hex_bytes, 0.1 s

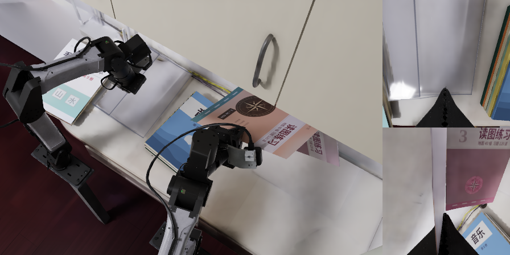R 125 919 456, 62 31 72, 14 86 -49, 1. L -185 1130 709, 13 98 17, 84 -2 -54, 0. Camera 1266, 0 89 45, 100 0 0

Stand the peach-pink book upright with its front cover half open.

8158488237B28B8772FFF800800800800800800FFF
